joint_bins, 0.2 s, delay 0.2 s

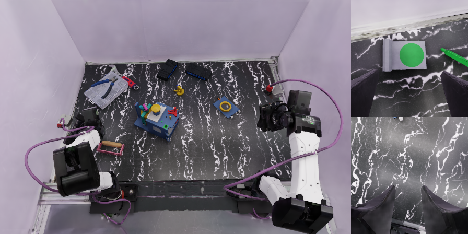R joints -14 55 59 -57 -19 -22, 228 -315 205, 62 17 -77, 26 -97 -1, 37. L joints 16 77 29 -4 -49 -45, 237 486 63, 18 83 -52, 98 -20 2, 86. Camera -178 29 962, 50 1 -87, -1 -100 -1

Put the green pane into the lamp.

128 128 128 128 128 128 111 128 128 127 130 128 128 254
